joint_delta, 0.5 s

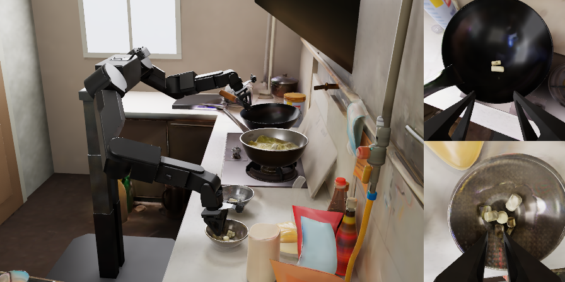R joints -36 54 53 -72 -74 -23 60, 454 -459 26, 18 -3 -98, -22 -97 -1, 27. L joints 37 -53 -23 84 51 27 -74, 517 500 226, 51 18 -84, 32 -95 -1, 68. Camera 567 -1764 830, -10 93 -34, 99 11 0

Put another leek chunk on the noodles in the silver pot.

R502486507529508515488496 L500500500500500500500501
